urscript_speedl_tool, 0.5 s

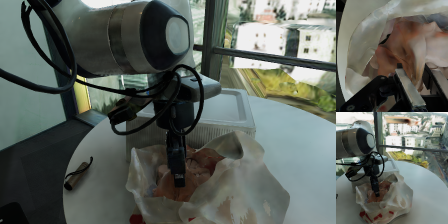R 26 333 346, 10 97 -21, 6 21 98, 28. Camera 466, 0 47 88, 100 0 0

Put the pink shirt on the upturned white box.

speedl(in_tool([0.007, 0.003, -0.096, -0.01, 0.00, 0.00]), a=5)
rq_move(225)
